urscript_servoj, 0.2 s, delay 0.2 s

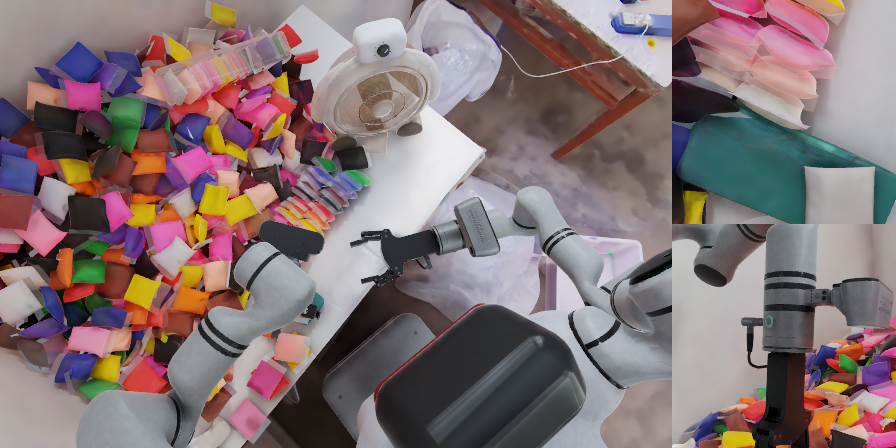R joints -11 114 -92 -66 -64 -84 59, 246 -71 135, 37 93 -3, 93 -37 0, 64. L joints -64 -102 126 90 116 102 -205, 259 83 82, -4 5 -100, -80 -61 0, 63. Camera 180 42 849, 21 -16 -97, -61 -79 0
servoj([-0.1968, 1.9870, -1.6114, -1.1598, -1.1170, -1.4647, 1.0234]) # right
rq_move(0) # right
servoj([-1.1186, -1.7876, 2.2004, 1.5768, 2.0213, 1.7805, -3.5752]) # left
rq_move(6) # left

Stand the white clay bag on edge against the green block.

servoj([-1.0447, -1.7958, 2.2450, 1.6050, 2.0885, 1.7032, -3.5628]) # left
rq_move(0) # left
